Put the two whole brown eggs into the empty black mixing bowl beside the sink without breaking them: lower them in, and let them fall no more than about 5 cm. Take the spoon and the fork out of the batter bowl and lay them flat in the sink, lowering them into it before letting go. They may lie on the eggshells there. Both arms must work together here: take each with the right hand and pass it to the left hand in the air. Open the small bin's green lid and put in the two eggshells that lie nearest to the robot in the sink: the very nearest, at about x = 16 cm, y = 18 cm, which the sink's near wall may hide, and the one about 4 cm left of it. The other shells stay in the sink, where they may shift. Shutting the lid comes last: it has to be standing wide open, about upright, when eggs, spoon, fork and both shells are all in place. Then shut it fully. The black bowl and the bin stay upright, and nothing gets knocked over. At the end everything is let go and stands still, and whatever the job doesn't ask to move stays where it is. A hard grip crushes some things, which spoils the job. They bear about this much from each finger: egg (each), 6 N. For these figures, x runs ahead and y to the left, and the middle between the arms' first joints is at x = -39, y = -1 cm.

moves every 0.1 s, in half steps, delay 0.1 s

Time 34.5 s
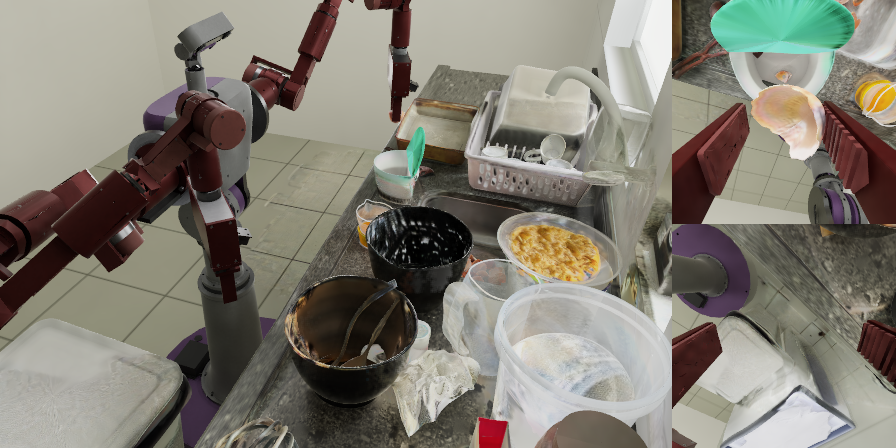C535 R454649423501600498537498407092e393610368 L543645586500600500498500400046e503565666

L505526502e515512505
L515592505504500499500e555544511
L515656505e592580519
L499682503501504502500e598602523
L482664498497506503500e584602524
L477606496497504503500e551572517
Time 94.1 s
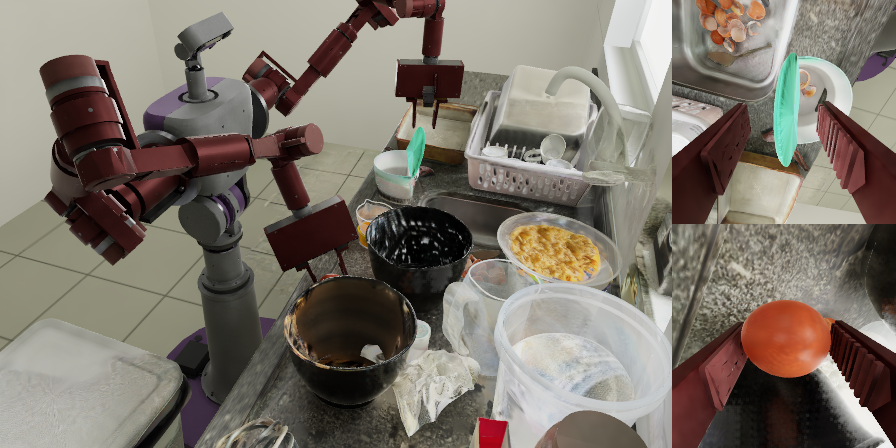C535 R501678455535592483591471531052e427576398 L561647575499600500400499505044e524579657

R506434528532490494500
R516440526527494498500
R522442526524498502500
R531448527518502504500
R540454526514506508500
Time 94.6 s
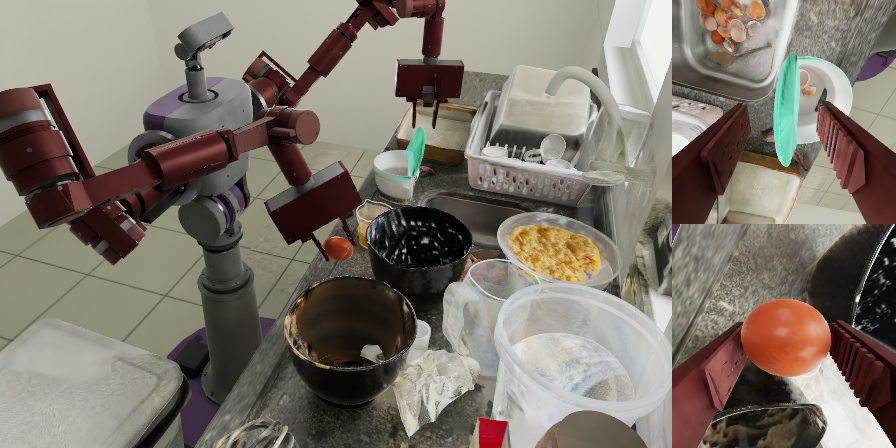C535 R505661462538592510588461527052e417581388 L561647575499600500400499505044e524579657

R550458524511510511500
R554462525509512512500
R557462526507514512500
R557462526507514512500
R557462526507514512500
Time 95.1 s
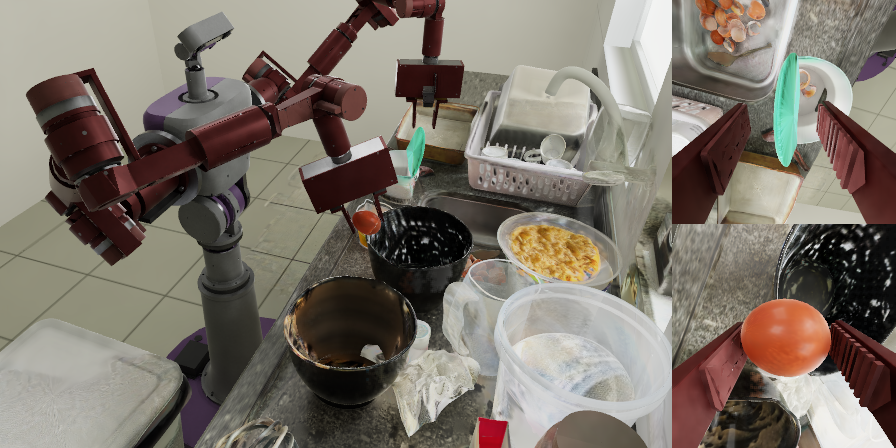C535 R518650467530594514593468515052e428580395 L561647575499600500400499505044e524579657

R555464527506514515500
R558462525507514514500
R557464526507514512500
R555464528507512512500
R555462528507512514500
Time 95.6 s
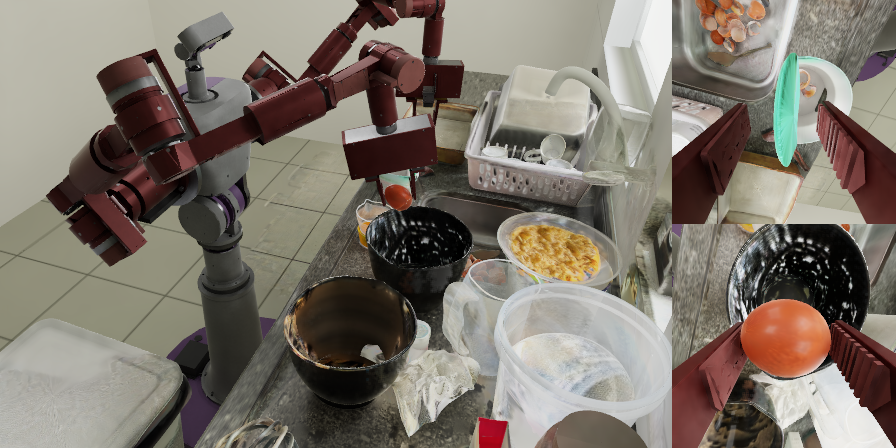C535 R535639475520597517598480499052e446579411 L561647575499600500400499505044e524579657

R555464527507514514500
R555464528507514512500
R530482517503506507500
R507498506
hold
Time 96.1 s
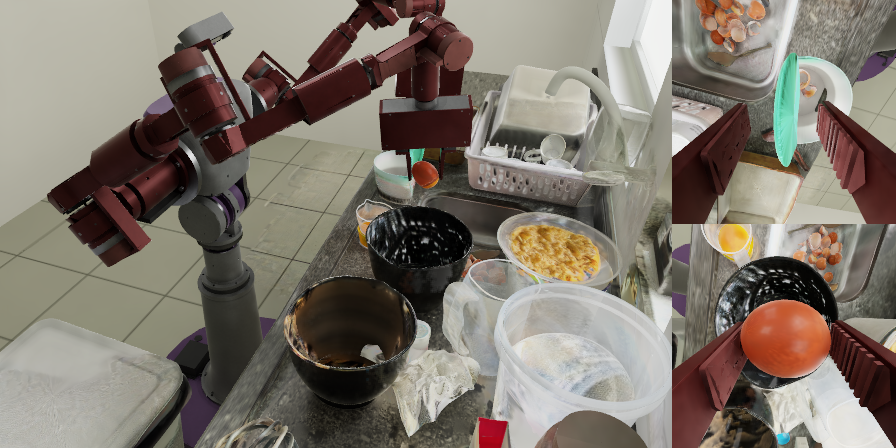C535 R547631481512597520599490489052e459582428 L561647575499600500400499505044e524579657

hold
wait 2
R509532501e504510492
R527610503497502499500e519536476
R531692508e532566460
R515732518e535582455
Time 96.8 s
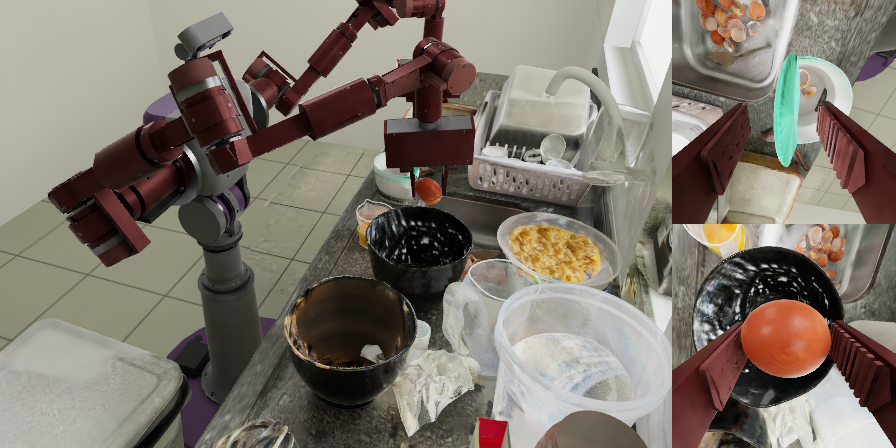C535 R550647482513597520599490489052e462587426 L561647575499600500400499505044e524579657

R496712523e530578461
R485642518503498501500e518552474
R488558509e507520489
R498508501
hold
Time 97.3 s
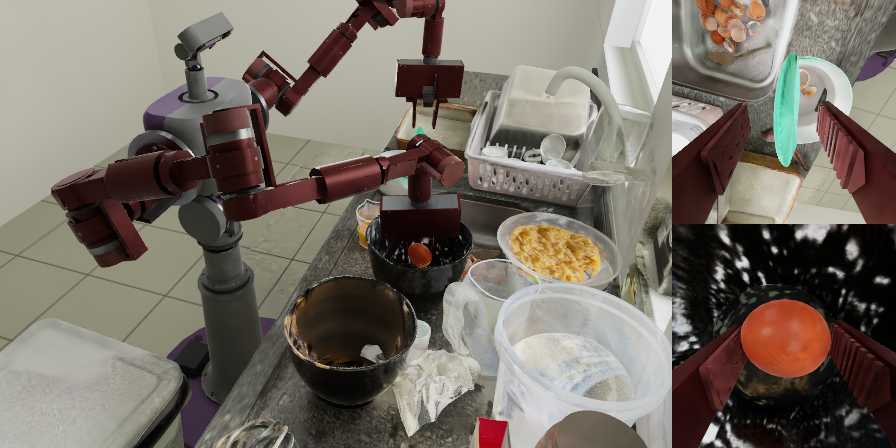C535 R549685486511597520599491489052e467601418 L561647575499600500400499505044e524579657

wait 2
R500508500
R500514500
R500518500
R499520498
R499520498
